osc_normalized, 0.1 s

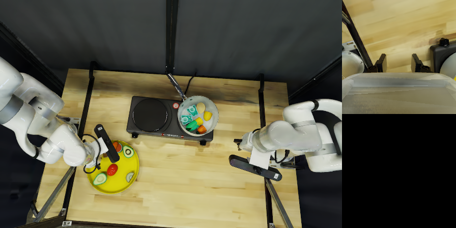R -45 -303 201, 0 0 -100, 26 96 0, 46. L -92 360 45, 13 10 -99, 81 57 17, 53. Camera -204 3 1084, 31 1 -95, 7 -100 1

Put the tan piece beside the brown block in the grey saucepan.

[0.000, 0.000, 0.000, 0.000, 0.000, 0.000, -0.03, 0.002, -0.004, 0.038, 0.000, 0.000, 0.000, -0.02]
